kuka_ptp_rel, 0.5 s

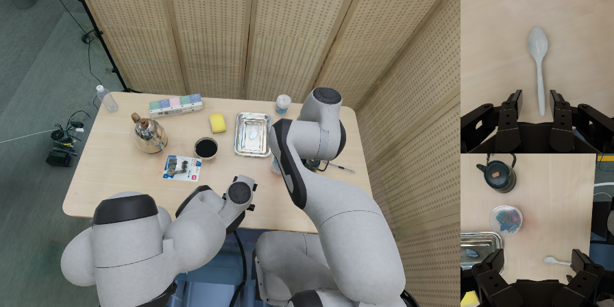R joints 0 -41 1 -154 0 113 46, 329 -249 302, 0 -1 -100, -100 0 0, 85. L joints 27 -20 -102 -162 -44 166 -62, 203 -68 62, 18 -2 -98, -27 -96 -3, 36. Camera -96 -40 1092, 46 3 -89, 10 -99 2

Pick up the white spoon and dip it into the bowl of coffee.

L: PTP_REL {A1 3.12, A2 -0.96, A3 -4.16, A4 0.63, A5 -3.27, A6 0.73, A7 0.57}
